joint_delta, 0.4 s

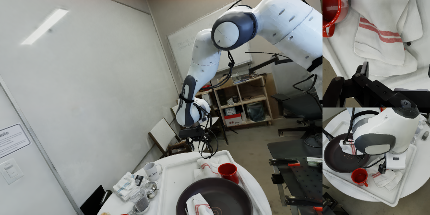R joints -3 32 -22 -120 22 149 59, 522 -247 143, 0 0 -100, 99 -14 0, 89. Camera 301 570 649, 40 -89 -21, -88 -32 -34

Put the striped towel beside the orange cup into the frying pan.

R486541509538509497494499
